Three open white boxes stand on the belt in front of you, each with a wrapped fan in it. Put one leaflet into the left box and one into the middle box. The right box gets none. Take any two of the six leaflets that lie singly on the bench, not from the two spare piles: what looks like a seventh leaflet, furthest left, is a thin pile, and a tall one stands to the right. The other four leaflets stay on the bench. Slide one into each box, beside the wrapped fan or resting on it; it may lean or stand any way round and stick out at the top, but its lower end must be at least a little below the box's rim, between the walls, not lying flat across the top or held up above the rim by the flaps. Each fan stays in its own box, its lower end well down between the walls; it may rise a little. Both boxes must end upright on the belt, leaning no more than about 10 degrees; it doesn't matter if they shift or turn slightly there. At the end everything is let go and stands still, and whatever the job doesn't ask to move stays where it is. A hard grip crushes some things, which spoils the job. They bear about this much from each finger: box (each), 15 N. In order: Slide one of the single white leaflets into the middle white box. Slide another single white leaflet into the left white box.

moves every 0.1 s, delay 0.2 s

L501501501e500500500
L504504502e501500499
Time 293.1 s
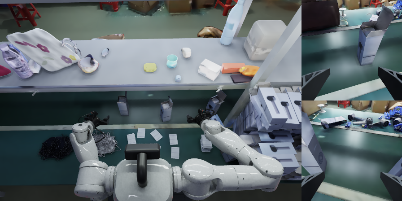C555 R574768410481558580597498524089e617694295 L417767409522558579597499474090e432762291

L509508504500500501500e502500497
L515513506e503500495
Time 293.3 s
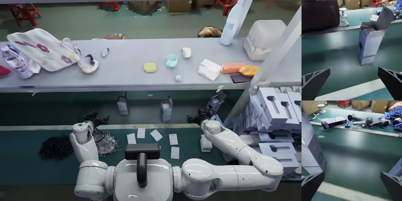C555 R574768410481558580597498524089e617694295 L417767409522558579597499474090e432762291

L521517507500501501500e504501494
L524520507e506501493
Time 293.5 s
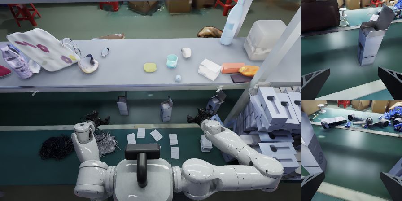C555 R574768410481558580597498524089e617694295 L419768410521558579597500475090e432762291

L529523507500500501500e506501492
L532525507e507500491
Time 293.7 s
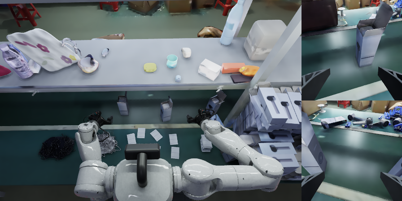C555 R574768410481558580597498524089e617694295 L423771412520557579597501474090e433762290

L537527504499500501500e507500490
L539528502499499500500e507500489
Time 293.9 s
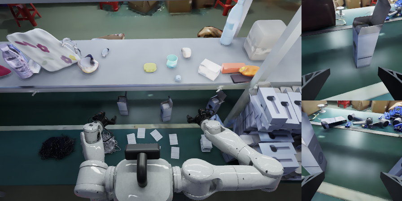C555 R574768410481558580597498524089e617694295 L429775414519557580597502475090e435762288

L543529498499499499500e508500488
L543531495498498499500e508500488
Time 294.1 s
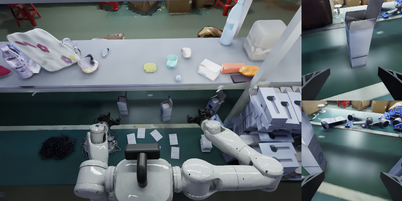C555 R574768410481558580597498524089e617694295 L435780415518557580597503476090e436762286

L544531491497497499500e508499488
L544530487497497499500e509499488
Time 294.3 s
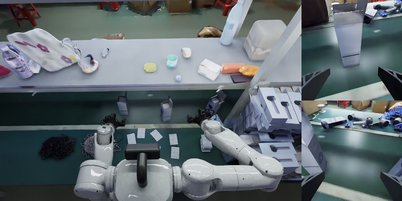C555 R574768410481558580597498524089e617694295 L443786415516557580598503478090e437762284

L543529483496497499500e509499488
L541529480495496499500e508498488
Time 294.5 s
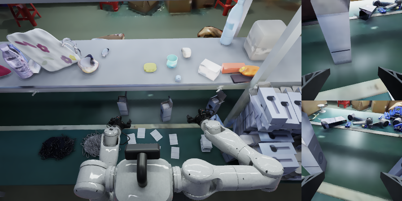C555 R574768410481558580597498524089e617694295 L454793413514559580598502482090e439762281

L539527478496496499500e507498489
L536525476496497499500e507498489
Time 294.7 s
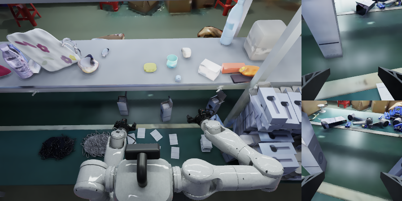C555 R574768410481558580597498524089e617694295 L461798409511561578599501485090e441761279

L532524475495497500500e507498490
L528520476495497500500e506498492
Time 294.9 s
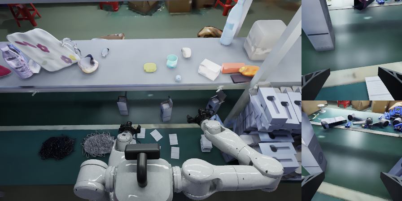C555 R574768410481558580597498524089e617694295 L466802406509562578599501487090e442761277

L525517477495498499500e505498493
L520514481496498500500e504498494
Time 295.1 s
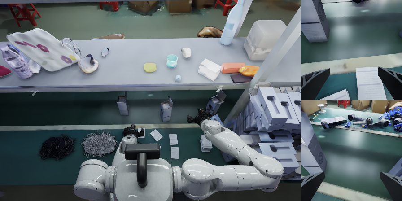C555 R574768410481558580597498524089e617694295 L472806401507565576600501490090e443761275

L514510485497498500500e503499496
L509506490e502499497
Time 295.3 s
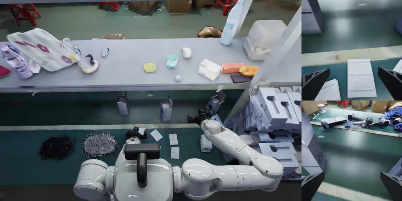C555 R574768410481558580597498524089e617694295 L476809397506567574600500492090e444760274

L504503496e501500498
L502502498
